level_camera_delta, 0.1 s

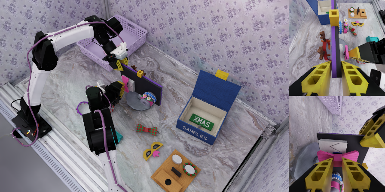R -109 944 703, 60 13 79, 5 -99 13, 18. L -105 884 768, 53 71 -47, -65 -2 -76, 18. Camera 1057, 0 82 57, 100 1 0

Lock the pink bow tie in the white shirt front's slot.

R503492504515502497482 L498497496498500501499
